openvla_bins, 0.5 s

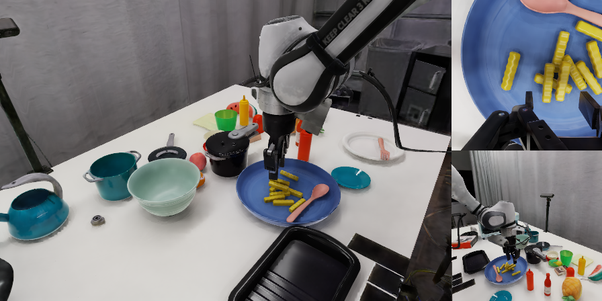R 129 48 722, 7 85 53, -43 50 -75, 54. Camera 492, -4 -85 -53

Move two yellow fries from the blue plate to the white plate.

129 135 132 129 134 131 156
